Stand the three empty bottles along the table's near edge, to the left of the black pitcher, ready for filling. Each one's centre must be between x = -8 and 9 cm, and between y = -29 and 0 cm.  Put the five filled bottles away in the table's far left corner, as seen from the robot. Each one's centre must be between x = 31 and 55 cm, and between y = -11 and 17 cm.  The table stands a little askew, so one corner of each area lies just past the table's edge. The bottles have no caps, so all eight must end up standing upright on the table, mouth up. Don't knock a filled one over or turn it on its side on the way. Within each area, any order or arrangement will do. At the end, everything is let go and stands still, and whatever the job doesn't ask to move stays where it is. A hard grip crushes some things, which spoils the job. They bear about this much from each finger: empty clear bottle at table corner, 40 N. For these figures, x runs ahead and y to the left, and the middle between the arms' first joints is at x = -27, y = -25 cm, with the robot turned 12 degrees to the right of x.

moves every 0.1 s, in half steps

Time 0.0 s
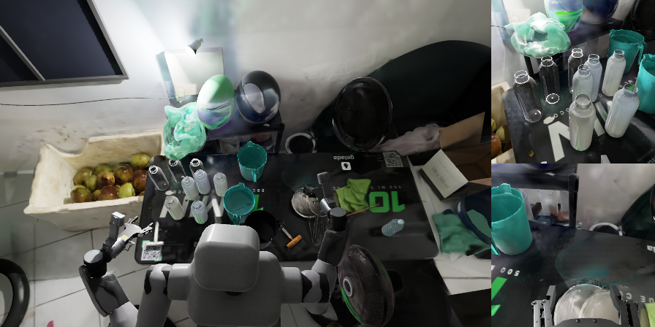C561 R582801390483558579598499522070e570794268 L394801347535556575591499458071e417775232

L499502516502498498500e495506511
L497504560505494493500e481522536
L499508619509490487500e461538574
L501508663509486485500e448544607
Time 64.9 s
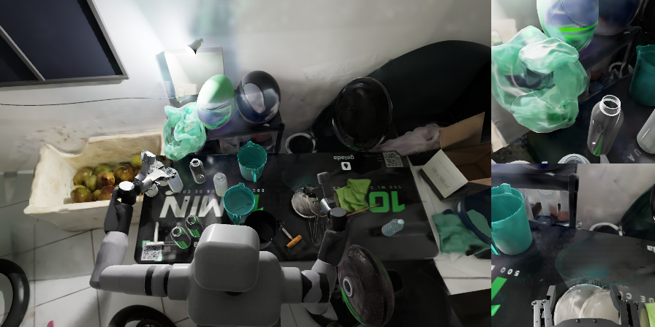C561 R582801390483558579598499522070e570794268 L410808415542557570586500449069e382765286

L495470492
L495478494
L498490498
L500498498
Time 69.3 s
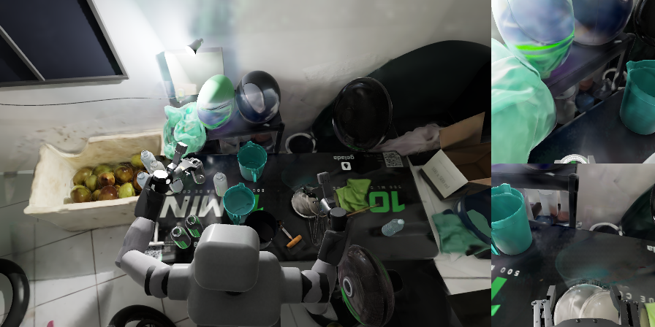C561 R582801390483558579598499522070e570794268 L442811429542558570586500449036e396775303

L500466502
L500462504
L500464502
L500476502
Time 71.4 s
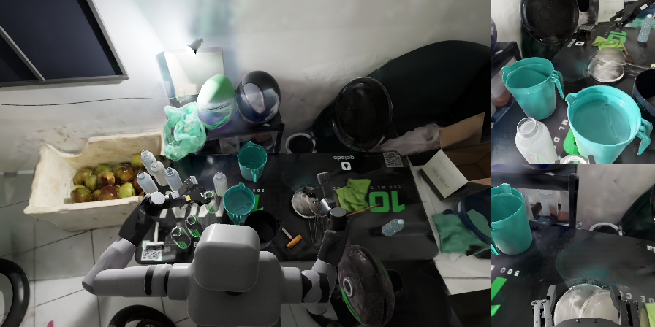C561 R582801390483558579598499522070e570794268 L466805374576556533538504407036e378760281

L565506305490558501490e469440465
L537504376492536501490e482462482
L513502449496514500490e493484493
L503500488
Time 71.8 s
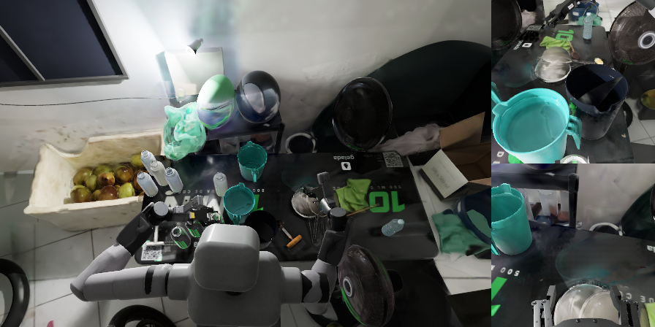C561 R582801390483558579598499522070e570794268 L473806353581558514517499401036e375753277

L500500498
hold
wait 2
L500512500
L500522500
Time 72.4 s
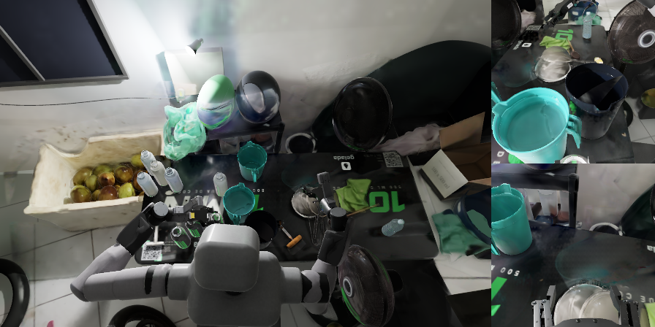C561 R582801390483558579598499522070e570794268 L473807353581558513516500401036e375753277

L502526500
L502518500
L502516500
L500516500
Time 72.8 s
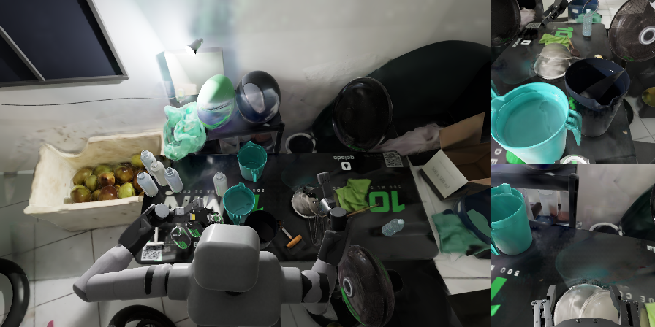C561 R582801390483558579598499522070e570794268 L473811353581558513517500401036e376755277

L502510500500500500521
L502504500500500500521
L502502500500500500518
hold
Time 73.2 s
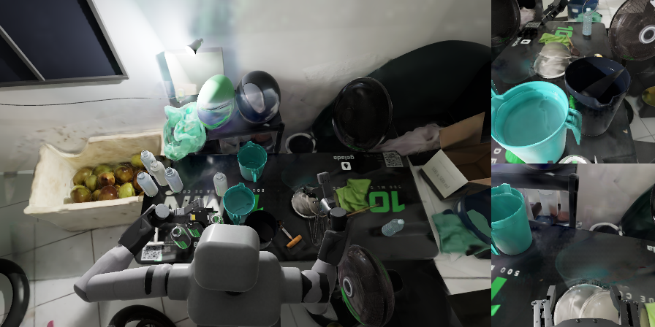C561 R582801390483558579598499522070e570794268 L473812353581558513516500401055e376756277

hold
hold
hold
L496490500500500500515
L494478499500500500515
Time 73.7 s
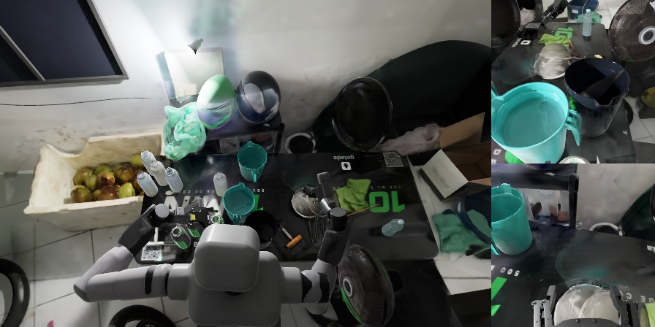C561 R582801390483558579598499522070e570794268 L473811353581557513516500401064e376755277

L492470499500500500509
L492472499
L490472499
L492478499
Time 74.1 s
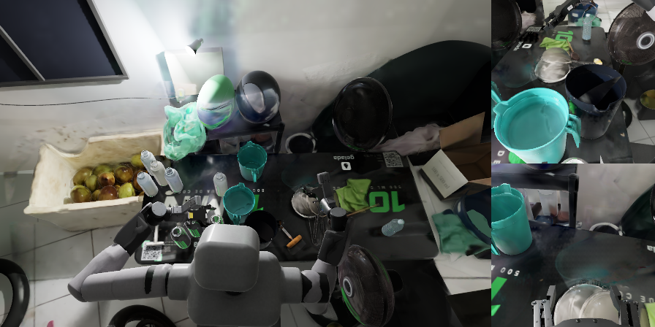C561 R582801390483558579598499522070e570794268 L471805353581557513516500401069e374751276

L496490498
hold
hold
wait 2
L494502527502492500500e504512502
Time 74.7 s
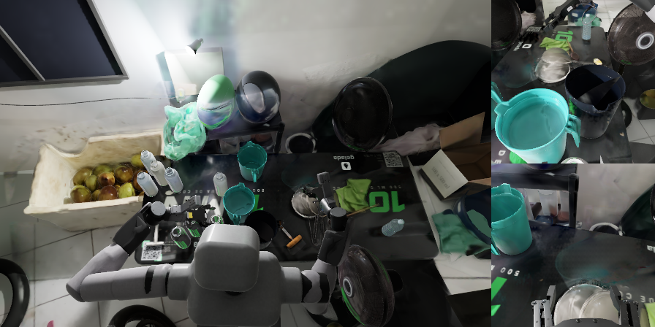C561 R582801390483558579598499522070e570794268 L471804353581557514517500402069e374751277

L482504592504470502500e519544510
L469504664504450502500e539580531
L472496697504442498500e557598555
L483488692502444496500e569592574
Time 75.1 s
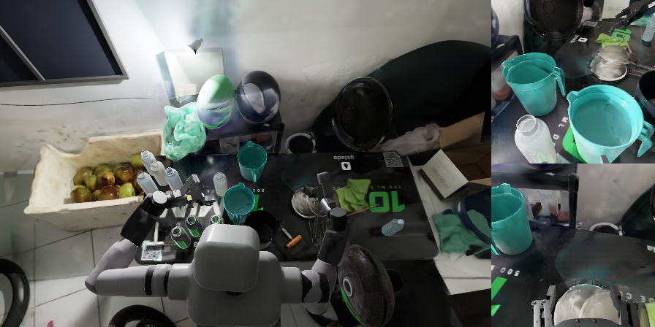C561 R582801390483558579598499522070e570794268 L464806385569559542551501414069e381764283

L502482652499458494500e567572576
L511482595500476496500e549542556
L510488541500492498500e523516528
L507496509
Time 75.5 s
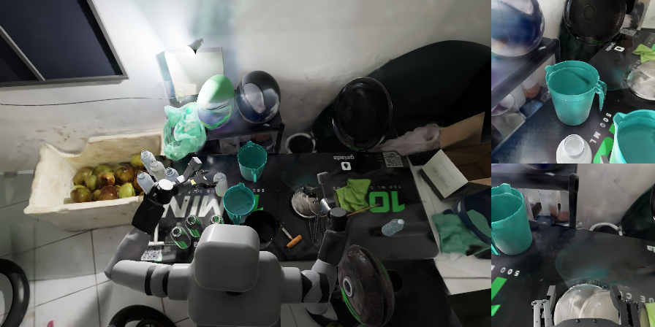C561 R582801390483558579598499522070e570794268 L465803402563557552564500423069e390773293

hold
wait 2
L509510505
L515516513
L519516514
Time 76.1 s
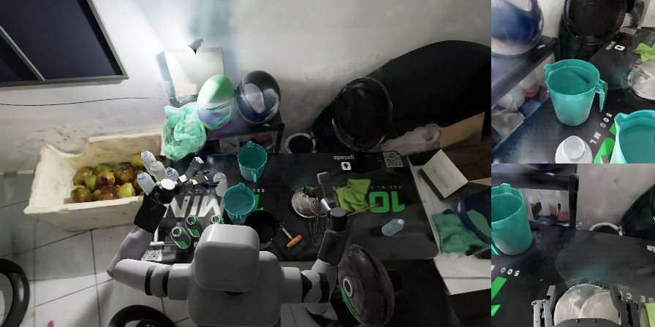C561 R582801390483558579598499522070e570794268 L467806403563558552563500423069e391774295

L522514516
L520516516
L517514514
L515512513
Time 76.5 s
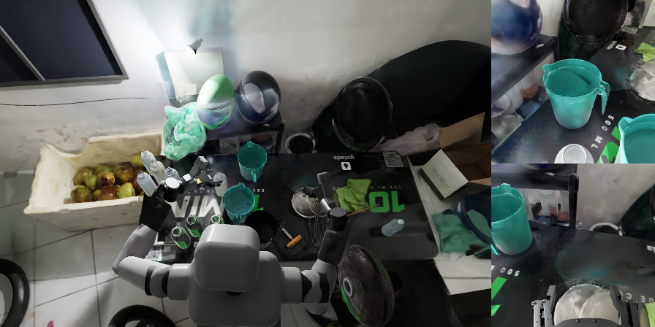C561 R582801390483558579598499522070e570794268 L470809406563558552563500423069e394776297

L515512513
L515512513
L513508511
L513506511502500500490
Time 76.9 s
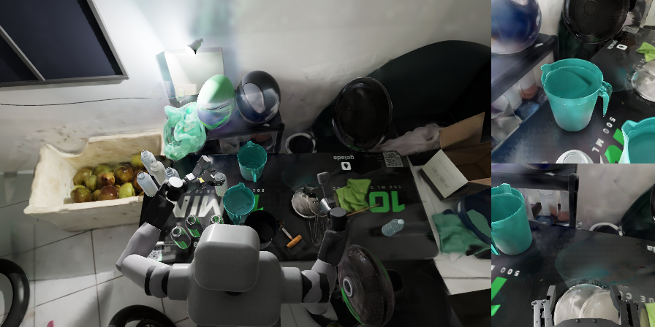C561 R582801390483558579598499522070e570794268 L473811408563558552563500423068e397777299

L511506511502500500490
L507504505500500500460
L502500502500500500460
L500498502500500500460
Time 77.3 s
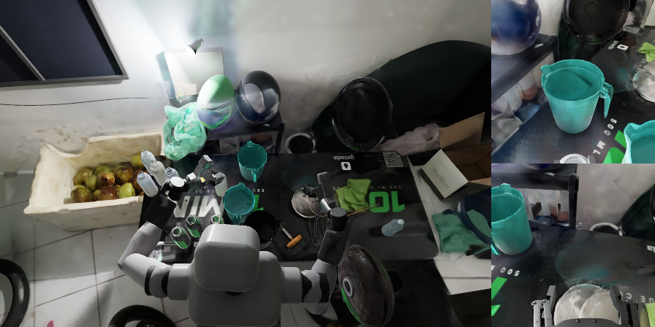C561 R582801390483558579598499522070e570794268 L474812409563558552563500423036e398778300

L500498502500500500464
L500498502500500500464
L500498500500500500464
L500494500
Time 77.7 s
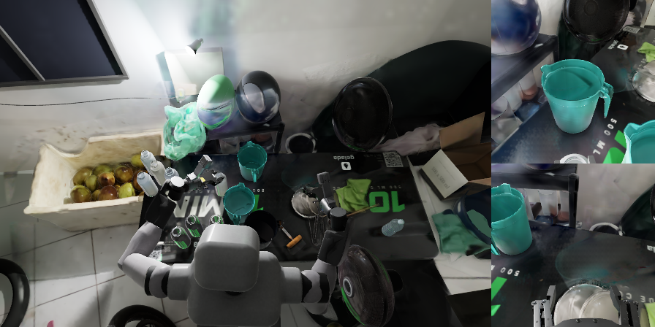C561 R582801390483558579598499522070e570794268 L474812409563558552563500423036e398777300

L500488500
L500476502
L500464502
L501454506
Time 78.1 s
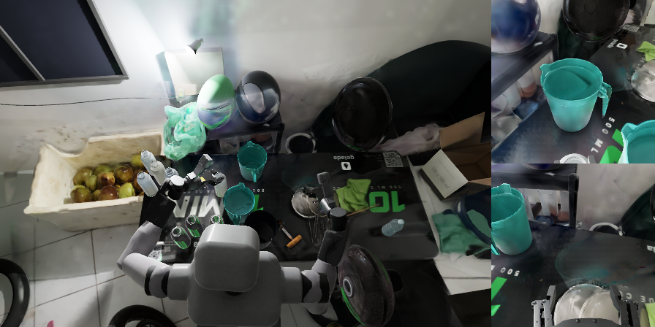C561 R582801390483558579598499522070e570794268 L474810408563559551564499423036e397777301

L503452508
L501466506
L501478506
L500486504
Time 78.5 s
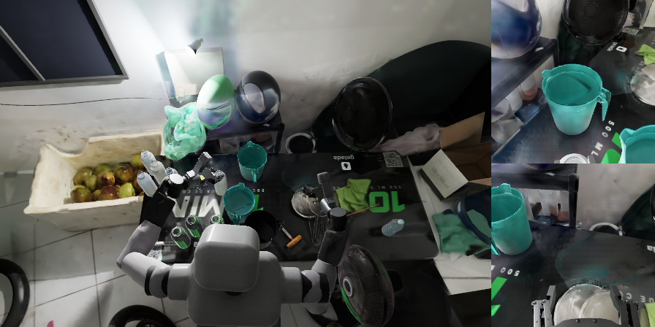C561 R582801390483558579598499522070e570794268 L474806408563559551564499423036e397776301

L500486504
L500486504
L500486504
L500490504
L500494502
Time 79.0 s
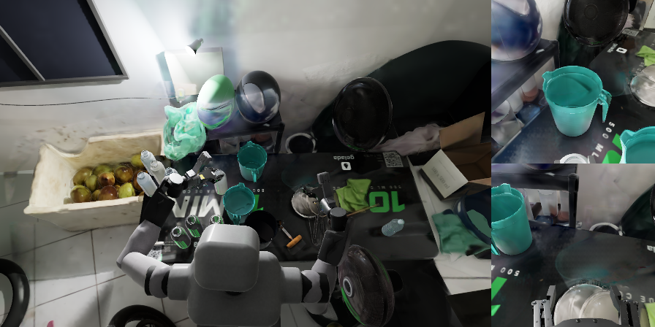C561 R582801390483558579598499522070e570794268 L474805409563558551564500423036e397776302

L502496502
hold
hold
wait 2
L449506517500490500490e489496489
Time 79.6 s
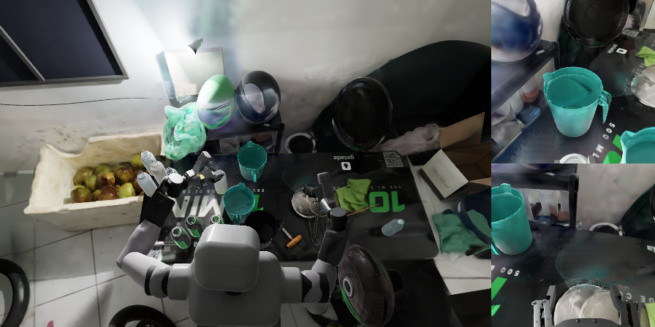C561 R582801390483558579598499522070e570794268 L473805409563558552564500423036e396776301

L336514551500468500490e467484469
L233516569498452502490e448470455
L258510550498458504490e454470462
L383502519500480502490e478484482
